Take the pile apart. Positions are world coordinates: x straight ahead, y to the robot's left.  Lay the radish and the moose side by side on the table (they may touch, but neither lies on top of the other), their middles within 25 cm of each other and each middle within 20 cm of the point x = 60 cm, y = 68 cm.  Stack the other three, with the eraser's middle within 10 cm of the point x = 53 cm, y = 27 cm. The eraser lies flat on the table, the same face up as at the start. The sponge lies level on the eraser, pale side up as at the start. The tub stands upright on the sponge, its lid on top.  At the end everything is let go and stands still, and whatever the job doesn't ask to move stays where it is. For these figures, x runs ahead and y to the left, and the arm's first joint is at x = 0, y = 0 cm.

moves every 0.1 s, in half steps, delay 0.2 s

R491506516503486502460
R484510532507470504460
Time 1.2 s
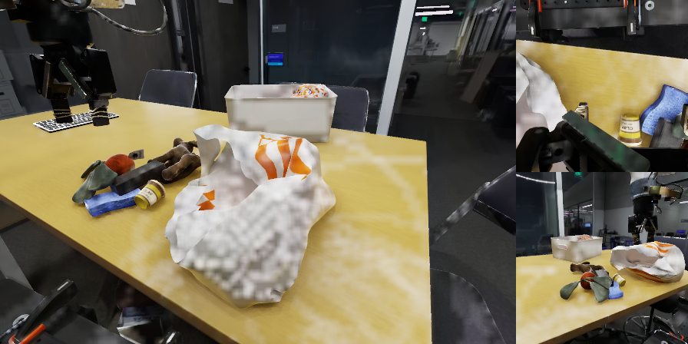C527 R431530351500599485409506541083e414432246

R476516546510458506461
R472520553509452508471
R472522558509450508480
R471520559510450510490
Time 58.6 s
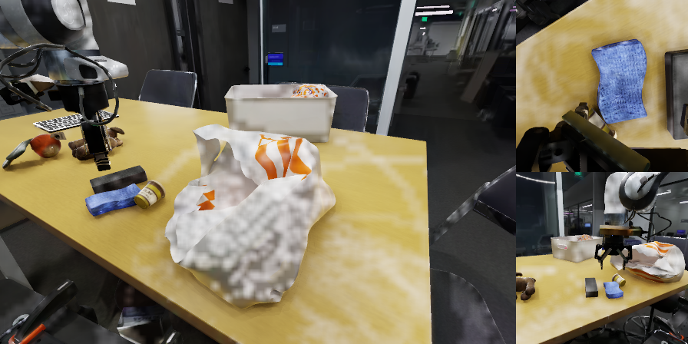C527 R417558377499600499450501586083e428429278

hold
hold
hold
R498502503
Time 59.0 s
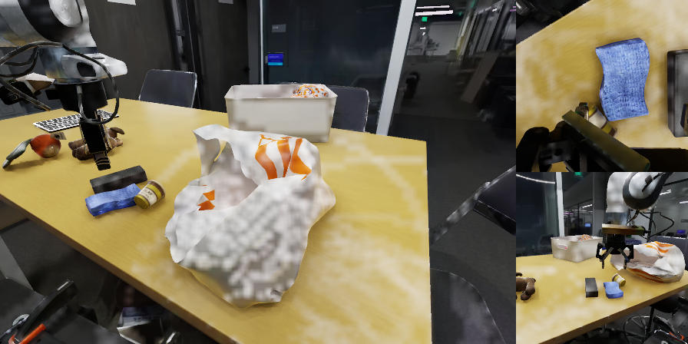C527 R417558376500600500449500586083e429429276

R500502504
R501502503
R501502503
R501502503
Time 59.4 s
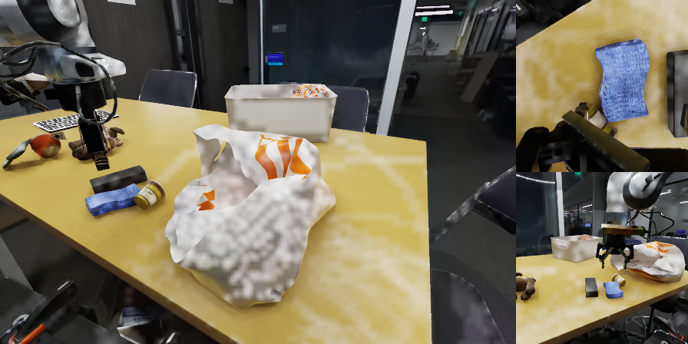C527 R417558376500600500449500586083e428429276

R501502503
R501502503
hold
R501502503
hold
hold
R500500504
R500500504
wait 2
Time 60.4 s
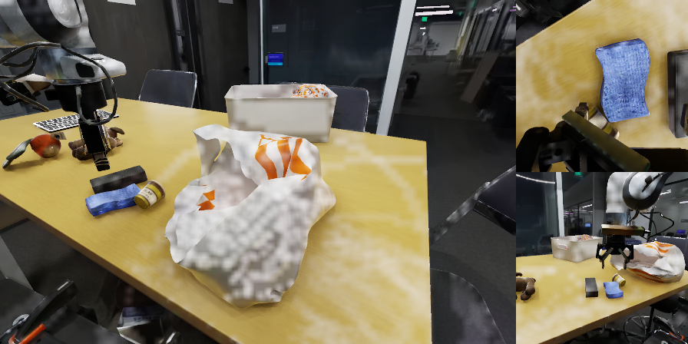C527 R417558376500600500449500586083e428429276

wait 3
R499522497
R499546497
R499570497
R499584497
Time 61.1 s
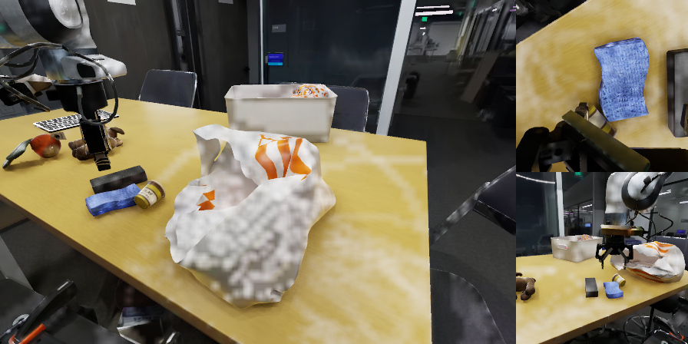C527 R417559377501600500449500586083e428429278

R498582495
R498562496
R498548496
R495538497
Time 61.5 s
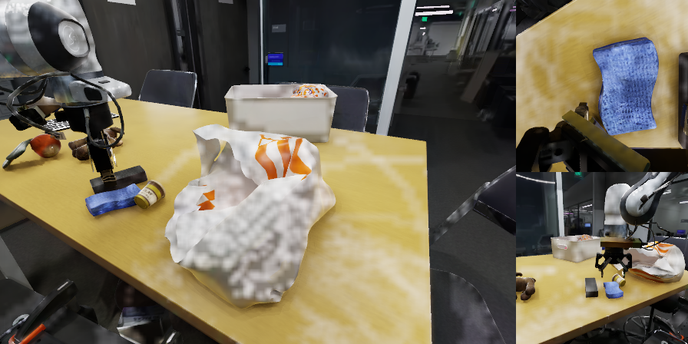C527 R418569377502600499449502586083e426430285

R493532496502502505500
R494530494502502505500
R494522494502500505500
R494520494502500505500
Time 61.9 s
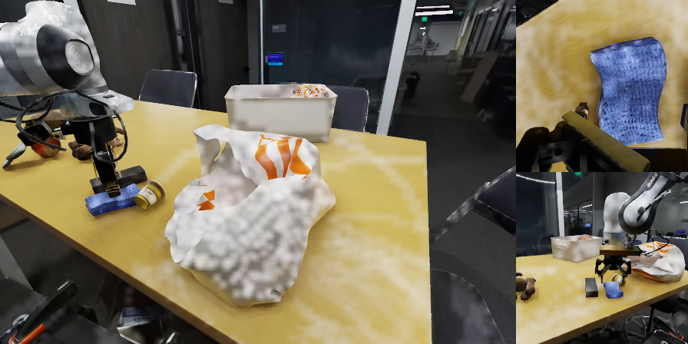C527 R418575377503600499450502586083e424431290

R494518494502500505500
R494520494502498505500
R492520493502498505500
R492518493
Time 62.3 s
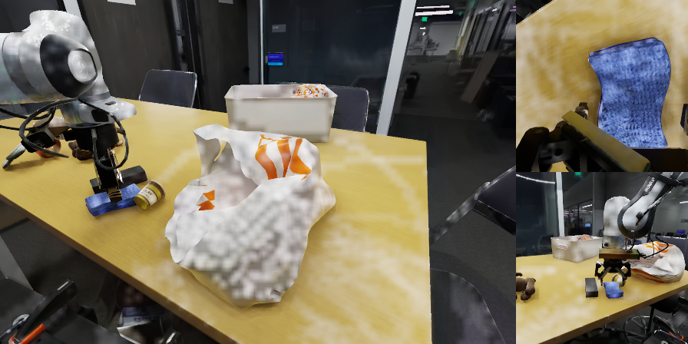C527 R418578377502600499450502587083e423432293

R492512493
R492508493
R492504493
R492502493
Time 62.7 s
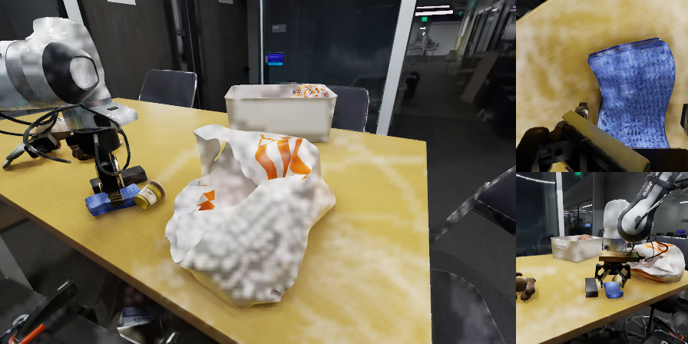C527 R418580377502600499450502587083e423433295

R492500493
R492500493
R494500494
R496500495
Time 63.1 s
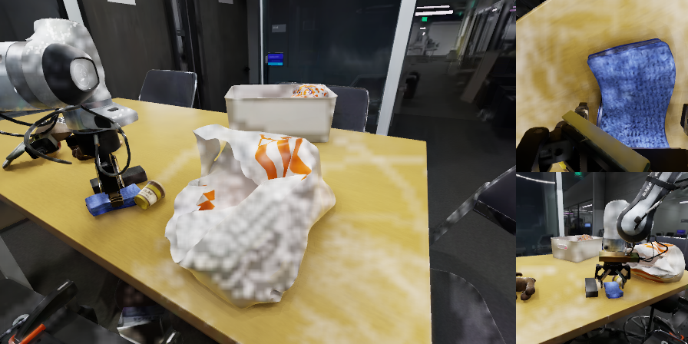C527 R418580377502600499450502587083e423433295

R498498496
R499496497
R501496498
R501496498
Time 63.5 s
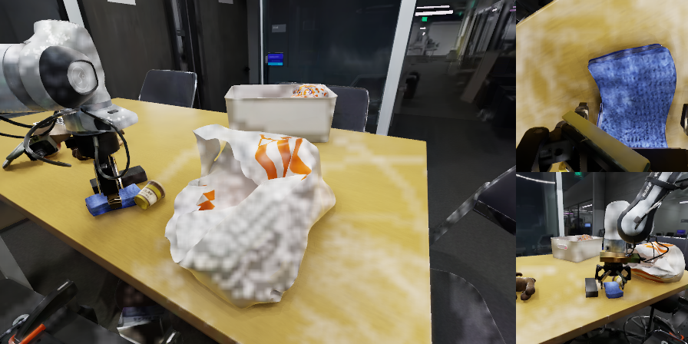C527 R417581377500600499449501586083e423433295

R501496498
R501496498
R501496498
R501496498
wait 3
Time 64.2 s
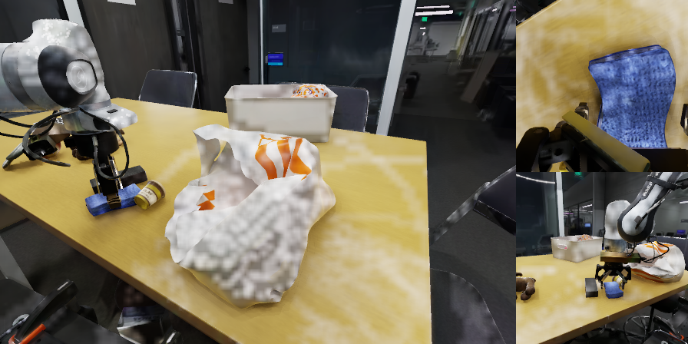C527 R417580376500600500449500586083e423433294

hold
hold
R500500500500500500460
R502500501500500500460
R502500501500500500460
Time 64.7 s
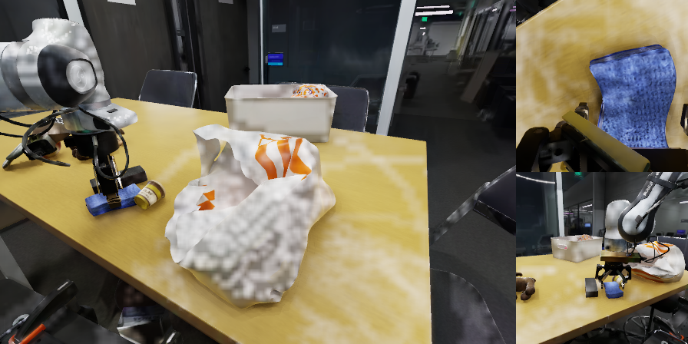C527 R417580376500600500449500586081e423432294

R500500500500500500460
R500500500500500500460
R500500500500500500460
R500500500500500500460
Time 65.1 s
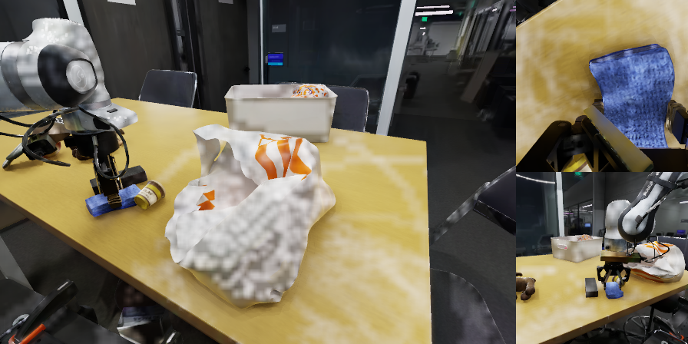C527 R417580376500600500450500586058e423432294

R500500500500500500460
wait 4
R500480500
R500460500
R498426503500498500490
R500400504498494499490
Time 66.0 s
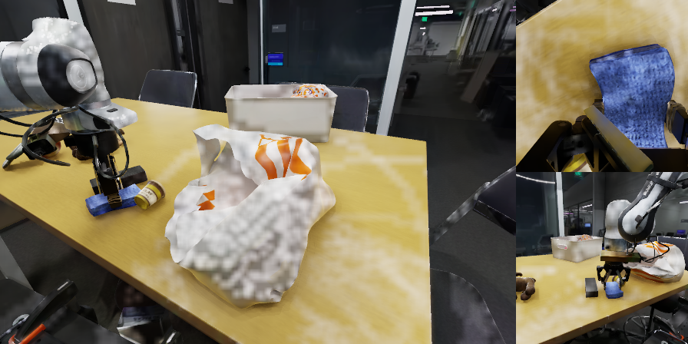C527 R417580377500600500450500586057e423432293

R492400530499492497490
R485412554499490497490
R482434568498490496490
R479464582496490495490
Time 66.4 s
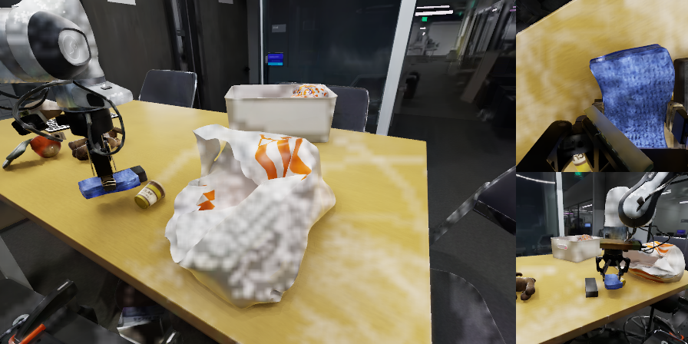C527 R415568379498600501448498585057e425430286

R476488590496490495490
R475506592496492495490
R481518570493494496490
R483536555493496496490
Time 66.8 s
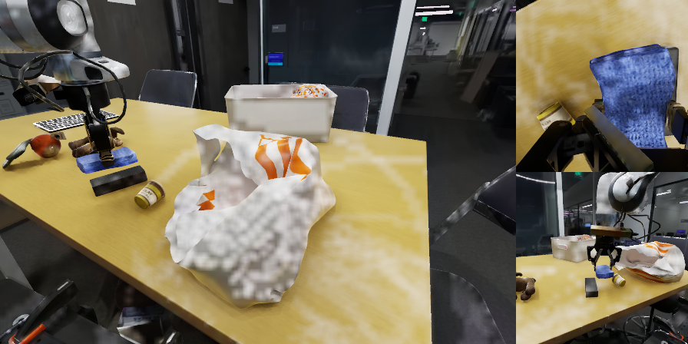C527 R412559388498600503444497583057e425430286

R484544544493496496490
R485546538494496499490
R487540534
R489538531
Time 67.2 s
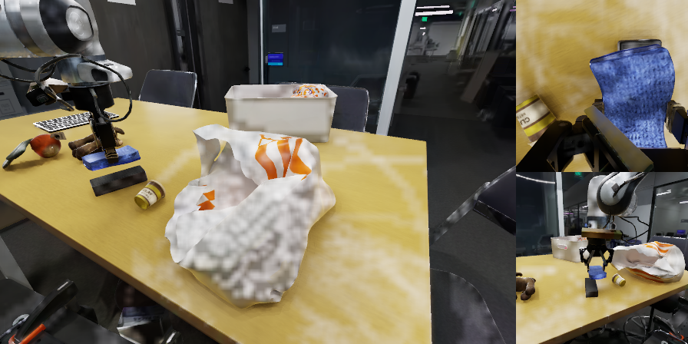C527 R411562394500600502442499582057e422432294

R491534527
R492534523
R493528521
R491528520
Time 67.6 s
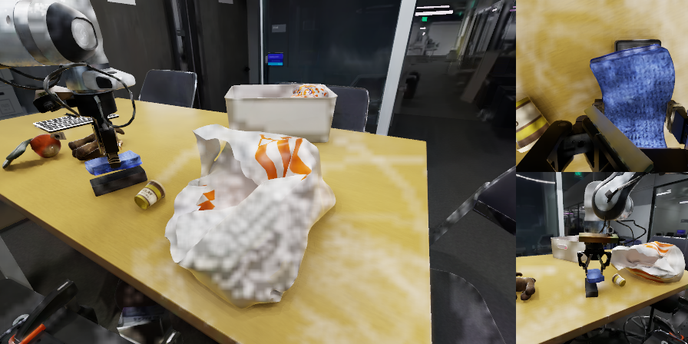C527 R410566396500600500441500581057e421434298

R491528520
R492530518
R492528518
R494524519
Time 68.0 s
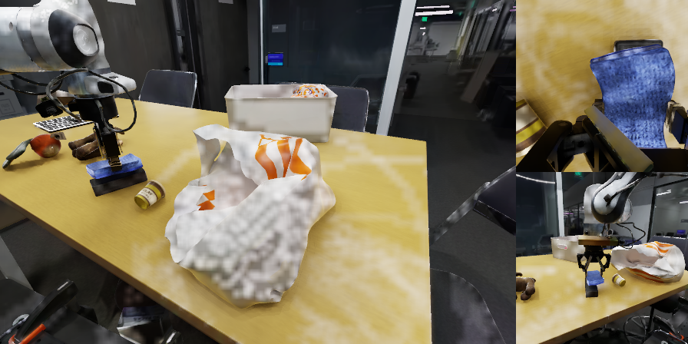C527 R410568396500600500441500581057e420435299

R493520517
R493516517
R493514517
R493514517
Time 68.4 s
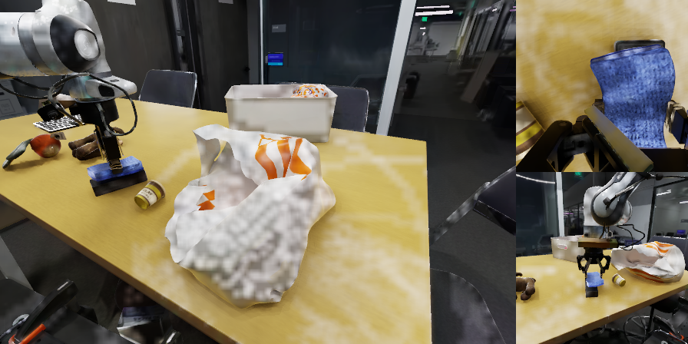C527 R410570396500600500441500581057e419435301

R496512516
R498510512
R501506510
R502502505
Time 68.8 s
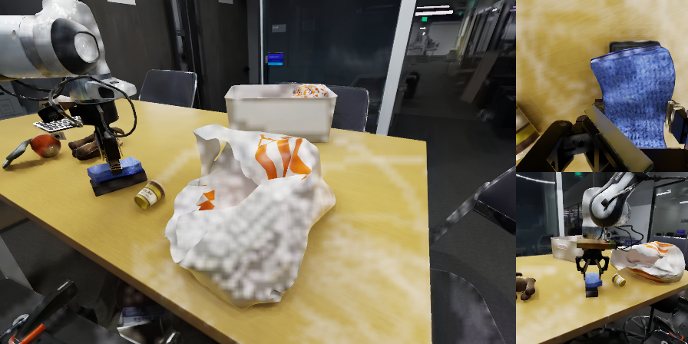C527 R409571398500600500441500581057e419436302

hold
R501496498
R500496496
R500496496
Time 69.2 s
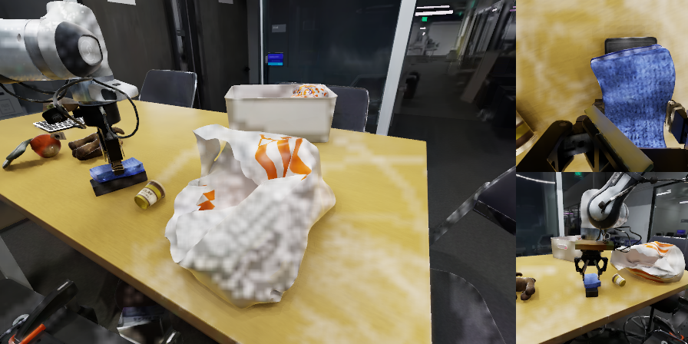C527 R409572399500600500441500581056e419437304

R500496496
R500496496
R500496496
R500496496
R500496496
R500496496
R500496496
R500498496
R498498495
R499500493
R499500493
R500500496
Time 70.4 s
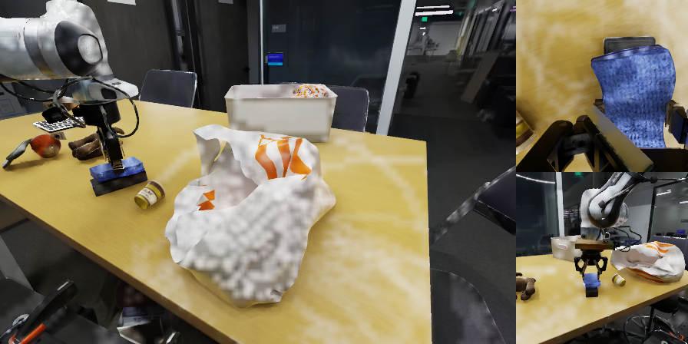C527 R409571399500600500441500581056e419437303

hold
hold
hold
R500500500500500500519
